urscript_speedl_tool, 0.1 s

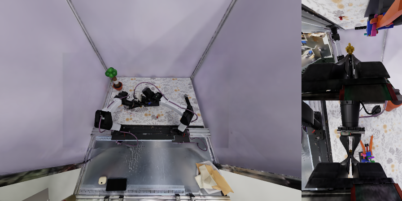R -91 758 396, -72 68 11, 10 -6 99, 6. L -105 795 399, 85 53 -6, 10 -6 99, 9. Camera 972, 0 87 50, 100 0 0

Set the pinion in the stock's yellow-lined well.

speedl(in_tool([0.000, 0.000, 0.000, 0.00, 0.00, 0.00]), a=5) # right
rq_move(255) # right
speedl(in_tool([0.005, 0.004, -0.003, -0.02, 0.02, 0.03]), a=5) # left
rq_move(255) # left
